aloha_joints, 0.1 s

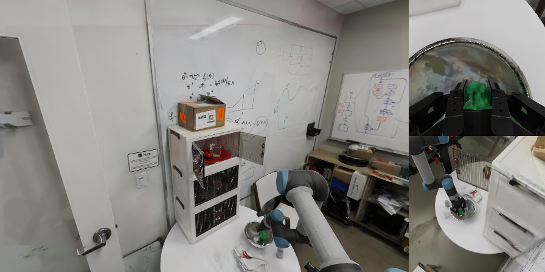R joints -212 -16 100 -201 -81 -18, 639 -194 78, 46 -10 -88, -21 -98 0, 29. Camera 33 616 1107, 83 -47 -31, -50 -87 -1
[-3.699, -0.273, 1.749, -3.512, -1.412, -0.309, 0.34]

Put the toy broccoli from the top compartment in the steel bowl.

[-3.700, -0.269, 1.746, -3.512, -1.412, -0.309, 0.00]
